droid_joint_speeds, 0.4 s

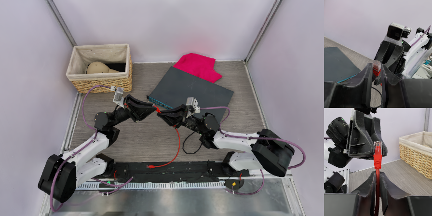R joints 51 72 23 72 -17 17, 183 25 284, 31 87 37, 95 -27 -16, 4. L joints -26 58 23 66 41 -50, 197 59 321, 29 -88 38, -89 -10 45, 13. Camera -174 6 951, 50 2 -87, -1 -100 -3

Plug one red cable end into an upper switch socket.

[0.00, -0.03, 0.00, -0.04, 0.01, 0.03, 1.00, 0.00, 0.00, 0.00, 0.00, 0.00, 0.00, 0.71]
